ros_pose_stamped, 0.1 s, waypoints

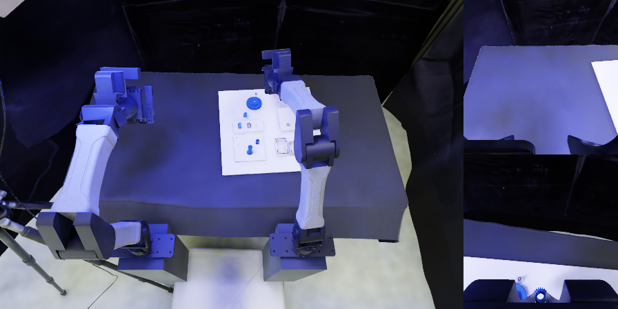R 564 -178 88, 76 11 -64, 14 -99 0, 12. L 340 247 227, 74 0 -67, -2 -100 -2, 73. Camera -162 -27 917, 47 0 -88, -1 -100 0
right_pose: {position: {x: 0.5642, y: -0.1778, z: 0.0881}, orientation: {x: -0.904, y: -0.062, z: -0.422, w: 0.031}}
right_gripper: {position: 0.0121}
left_pose: {position: {x: 0.3396, y: 0.2474, z: 0.2268}, orientation: {x: -0.914, y: 0.012, z: -0.405, w: 0.003}}
left_gripper: {position: 0.0735}

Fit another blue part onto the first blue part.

right_pose: {position: {x: 0.5810, y: -0.1390, z: 0.0715}, orientation: {x: -0.899, y: -0.079, z: -0.429, w: 0.037}}
right_gripper: {position: 0.0000}
left_pose: {position: {x: 0.3394, y: 0.2473, z: 0.2263}, orientation: {x: -0.915, y: 0.013, z: -0.404, w: 0.003}}
